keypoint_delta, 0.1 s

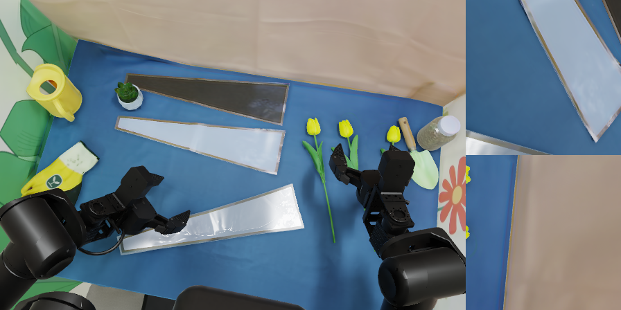R 290 874 272, 1 59 81, 100 2 -2, 108. L -134 941 166, 47 81 34, 63 -4 -77, 96. Camera 1011, 0 96 27, 100 0 0

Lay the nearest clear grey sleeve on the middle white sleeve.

L531504504485509479509507486
